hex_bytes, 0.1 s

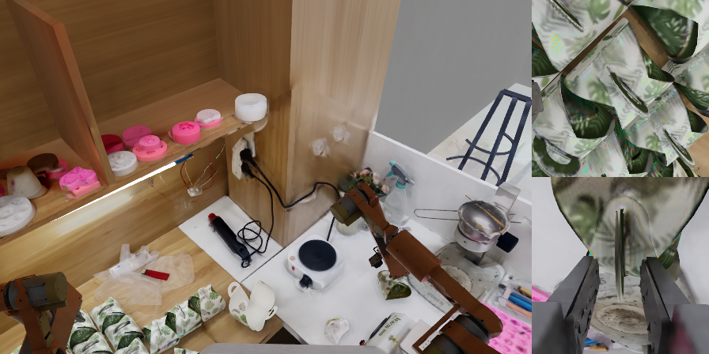R 342 866 640, 42 90 -11, -9 16 98, 17. L -426 834 436, -1 97 24, 4 -24 97, 84. Camera 944, 0 64 77, 100 0 0

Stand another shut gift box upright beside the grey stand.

7DD7FA75B800800800A51800800800800800800013
